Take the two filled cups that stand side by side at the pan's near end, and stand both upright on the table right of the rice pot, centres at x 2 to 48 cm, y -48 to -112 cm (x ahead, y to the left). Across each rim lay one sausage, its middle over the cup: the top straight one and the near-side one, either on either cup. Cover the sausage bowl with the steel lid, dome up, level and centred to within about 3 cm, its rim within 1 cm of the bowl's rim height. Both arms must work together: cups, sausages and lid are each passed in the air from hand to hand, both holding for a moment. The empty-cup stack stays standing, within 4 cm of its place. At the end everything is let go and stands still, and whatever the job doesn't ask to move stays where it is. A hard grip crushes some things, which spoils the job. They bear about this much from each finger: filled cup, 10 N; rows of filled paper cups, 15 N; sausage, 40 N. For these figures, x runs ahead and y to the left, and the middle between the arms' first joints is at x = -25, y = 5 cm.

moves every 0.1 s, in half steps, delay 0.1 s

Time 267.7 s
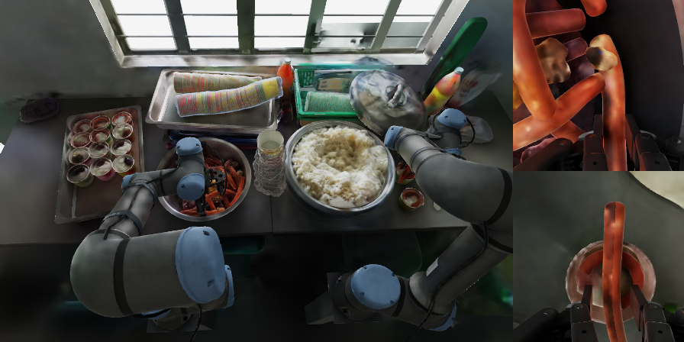C559 R656753406499600499568500427036 L451755357504596472520472406021

R500386504 L500510498
R500356508 L500506498500500500479
R500346508 L500502498500500500479
R483340511502496504500 L500502498500500500480
R467344512502492508500 L500500500500500500485
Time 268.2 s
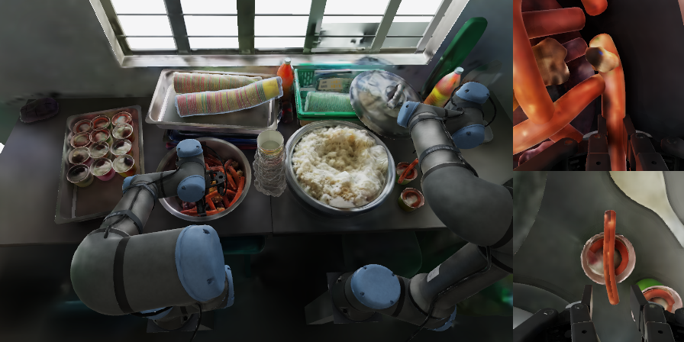C559 R655724407499600499568500427036 L451756356504596473520472406015

R425364515503482516500 L500476500500500500485
R397384518505476522500 L500452502500500500485
R363416518504466530500 L500412504
R353434517504464532500 L502394506
R343452516504462534500 L505378510500496498490
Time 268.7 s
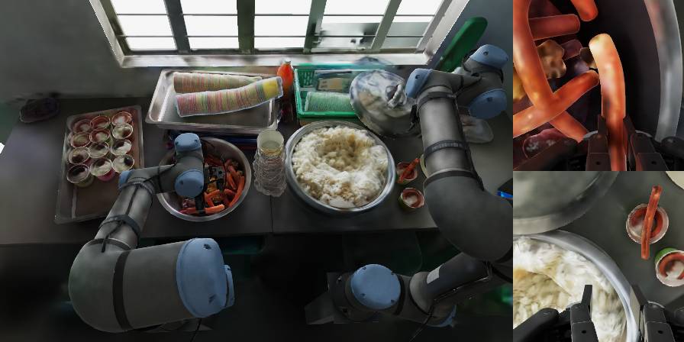C559 R635698411483599500578513439036 L451746357504596472520472406015

R343456516506462536500 L509378515498492498490
R343458516506460536500 L520370525496482494490
R343458516506460536500 L528362534496476494490
R343460516504462534500 L539356546495468490490
R343460516504462536500 L543354551493464490490
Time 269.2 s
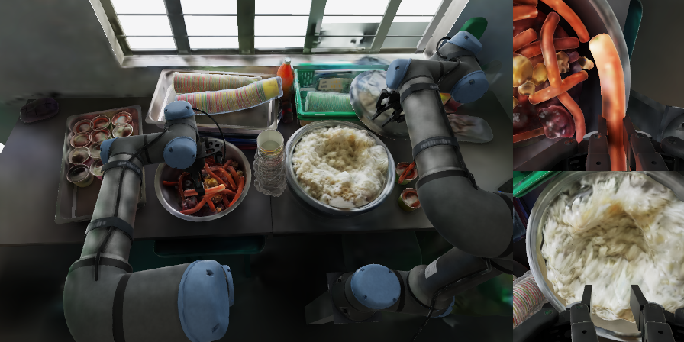C559 R599688415457590494586538466036 L455717362510595471529470409015

R343460514504462536500 L553358557493460488490
R343460516504462536500 L559362558493458488490
R353462515504464532500 L582384563491452485490
R363464514504466530500 L602400566489448483490
R397472510505474524500 L630438566487444481490
